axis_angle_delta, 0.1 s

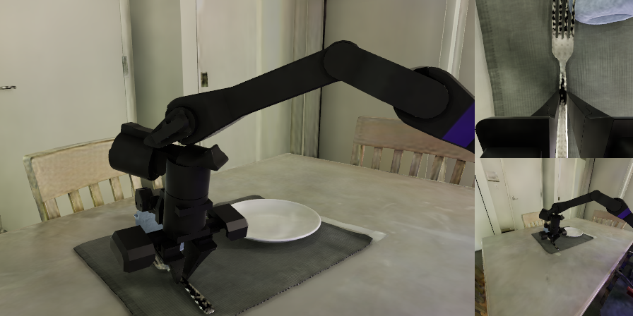R 501 186 18, 21 -5 -98, -22 -97 0, 7. Camera 99 504 320, 65 -72 -24, -74 -67 0

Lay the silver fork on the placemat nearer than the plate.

position: 0.0 0.0 0.8; rotation: -0.09 0.32 0.94 0.2; gripper: 0.0
